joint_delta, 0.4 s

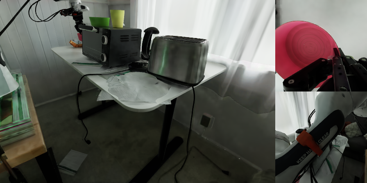R joints 35 45 17 -75 -21 111 48, 502 500 118, 0 -17 -99, -17 97 -17, 2. Camera 114 -646 258, 57 66 -48, 77 -64 3

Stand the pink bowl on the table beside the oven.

R519517483446472577549498
